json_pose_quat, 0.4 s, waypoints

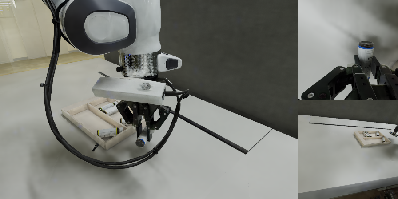R 617 -198 60, 1 -1 -100, -50 86 -1, 23. Camera 388 -509 356, 56 70 -45, 77 -63 -2
{"arm": {"position": [0.617, -0.198, 0.060], "rotation": [0.002, -0.261, 0.965, -0.005], "gripper": 0.023}}

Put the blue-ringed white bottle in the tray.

{"arm": {"position": [0.584, -0.091, 0.071], "rotation": [-0.002, 0.076, 0.997, -0.001], "gripper": 0.001}}
